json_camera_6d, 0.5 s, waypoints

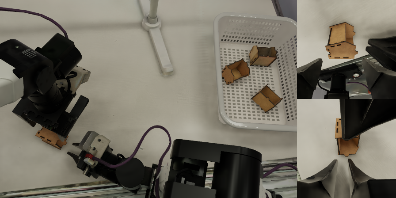R -187 127 662, -90 -39 19, 44 -82 37, 21. L -236 68 630, -11 38 92, 90 42 -7, 75. Camera 719, 9 -37 -93
{"right": {"position": [-0.187, 0.127, 0.662], "rotation": [-0.012, -0.416, -0.909, 0.436, -0.820, 0.370], "gripper": 0.021}, "left": {"position": [-0.236, 0.068, 0.630], "rotation": [0.415, -0.822, 0.390, 0.904, 0.422, -0.071], "gripper": 0.075}}

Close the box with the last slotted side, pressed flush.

{"right": {"position": [-0.187, 0.127, 0.662], "rotation": [-0.011, -0.416, -0.909, 0.436, -0.820, 0.370], "gripper": 0.020}, "left": {"position": [-0.235, 0.062, 0.625], "rotation": [0.423, -0.822, 0.382, 0.901, 0.425, -0.082], "gripper": 0.000}}
